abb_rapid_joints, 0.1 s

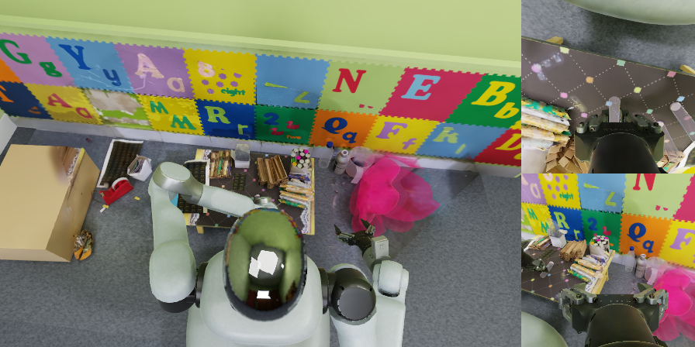R joints -120 76 71 137 18 -32 -37, 299 -323 214, 78 22 -58, 27 -96 1, 102. L joints -8 -73 88 -102 45 24 70, 422 14 26, 45 8 -89, -18 98 0, 21. Camera -116 13 1342, 48 0 -88, 3 -100 2
T_ROB_R: MoveAbsJ [-119.7,75.7,70.8,136.9,18.2,-32.1,-37.2], vmax, fine, tool0;
T_ROB_R: g_MoveTo 101.8;
T_ROB_L: MoveAbsJ [-7.6,-72.6,87.9,-101.6,45.0,24.4,70.4], vmax, fine, tool0;
T_ROB_L: g_MoveTo 21.2;

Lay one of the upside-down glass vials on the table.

T_ROB_L: MoveAbsJ [-7.2,-72.7,88.1,-101.0,45.1,24.4,70.2], vmax, fine, tool0;
T_ROB_L: g_MoveTo 8.3;
